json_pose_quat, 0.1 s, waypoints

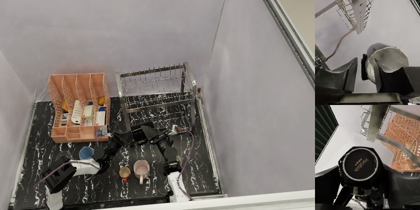R 297 -175 343, 85 43 29, 35 -6 -94, 78. L 306 -122 303, 63 -65 43, -55 2 83, 33. Camera -320 -183 1419, 57 -5 -82, -8 -100 0
{"right": {"position": [0.297, -0.175, 0.343], "rotation": [0.637, -0.535, 0.258, -0.491], "gripper": 0.078}, "left": {"position": [0.306, -0.122, 0.303], "rotation": [0.708, 0.523, 0.102, 0.463], "gripper": 0.033}}

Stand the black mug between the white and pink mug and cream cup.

{"right": {"position": [0.298, -0.175, 0.344], "rotation": [0.635, -0.535, 0.258, -0.494], "gripper": 0.037}, "left": {"position": [0.305, -0.120, 0.305], "rotation": [0.709, 0.521, 0.103, 0.464], "gripper": 0.034}}
